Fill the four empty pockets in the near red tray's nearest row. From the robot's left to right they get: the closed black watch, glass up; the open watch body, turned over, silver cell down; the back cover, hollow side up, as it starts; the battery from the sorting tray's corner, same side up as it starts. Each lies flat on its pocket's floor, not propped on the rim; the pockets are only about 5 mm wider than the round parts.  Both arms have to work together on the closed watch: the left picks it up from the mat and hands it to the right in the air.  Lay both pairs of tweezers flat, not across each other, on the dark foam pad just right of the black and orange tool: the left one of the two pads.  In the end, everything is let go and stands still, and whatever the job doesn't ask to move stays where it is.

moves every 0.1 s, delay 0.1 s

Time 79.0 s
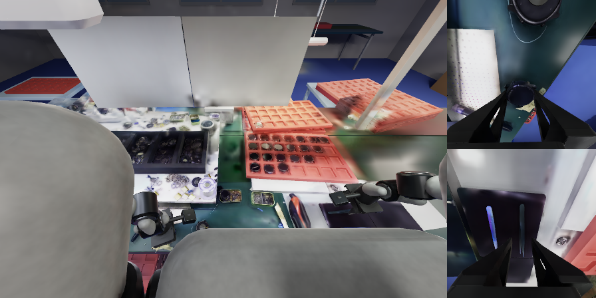C546 R620649312501600501492499600035e621530256 L452657291500600499535499406047e416538264

R498499498
R498499498
R498498499
R499498499
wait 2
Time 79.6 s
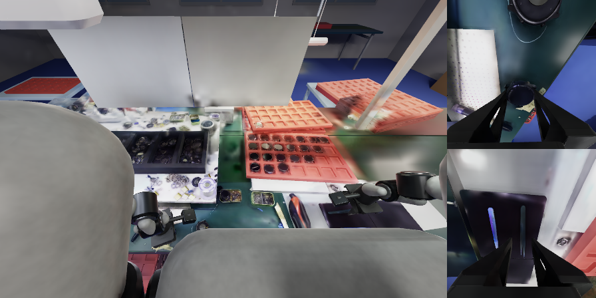C546 R619649312501600501492499600035e621530256 L452657291500600499535499406047e416538264

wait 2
R501505497
R501512494
R501515492
R500517491
R502512494
R502509497
